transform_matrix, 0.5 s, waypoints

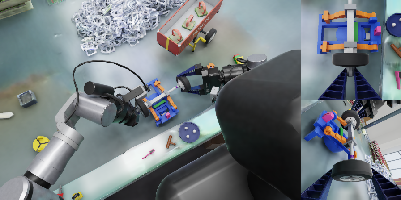R 374 -144 77, 36 90 -25, 49 4 87, 76. L 353 68 82, 3 -50 -86, -100 -9 1, 17. Camera 92 151 918, 31 -17 -94, -48 -88 0
right matrix: -0.790 0.493 0.364 0.374 0.439 0.039 0.898 -0.144 0.428 0.869 -0.247 0.077; gripper: 0.076
left matrix: 0.085 -0.996 0.034 0.353 -0.860 -0.091 -0.502 0.068 0.502 0.014 -0.864 0.082; gripper: 0.017

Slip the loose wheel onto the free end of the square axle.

right matrix: -0.791 0.491 0.365 0.373 0.439 0.039 0.898 -0.132 0.426 0.870 -0.247 0.077; gripper: 0.035
left matrix: 0.086 -0.996 0.034 0.353 -0.860 -0.091 -0.502 0.068 0.503 0.014 -0.864 0.082; gripper: 0.000
